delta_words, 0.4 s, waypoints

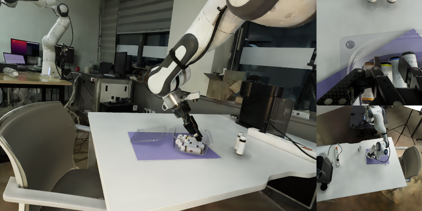R 209 259 723, 64 75 -19, -28 -1 -96, 34. Camera 302, 3 20 98, 99 -13 0

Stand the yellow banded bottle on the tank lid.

R left 4 down 2 away 3 tipleft 1 close 1
